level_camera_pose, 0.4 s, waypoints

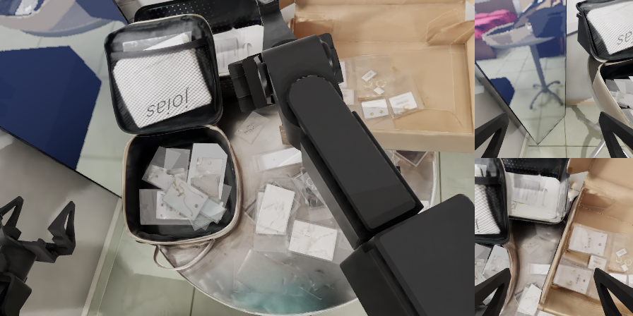R -1 511 289, -9 88 47, 97 -4 25, 93. L -432 633 126, 10 38 92, 99 1 -11, 99. Camera 750, -12 95 30, 99 13 0
R500628322491588547597496525093 L392658281510538592599501489099

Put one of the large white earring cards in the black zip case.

R518631332495586551599499511094
